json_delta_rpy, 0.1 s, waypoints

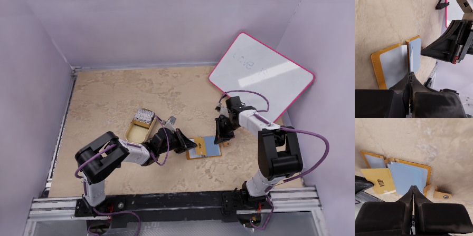R 264 -208 29, 8 38 -92, 5 -92 -38, 0. L 246 -101 44, 41 -80 -44, 2 -47 88, 1. Camera -86 -27 938, 47 0 -88, -4 -100 -2

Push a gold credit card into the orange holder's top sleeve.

{"right": {"position": {"x": -1.6, "y": 0.1, "z": -1.2}, "rotation": {"roll": -0.2, "pitch": 0.2, "yaw": 0.7}}, "left": {"position": {"x": 0.0, "y": 0.5, "z": 1.8}, "rotation": {"roll": 0.1, "pitch": 0.7, "yaw": -0.1}, "grip": 0.00}}
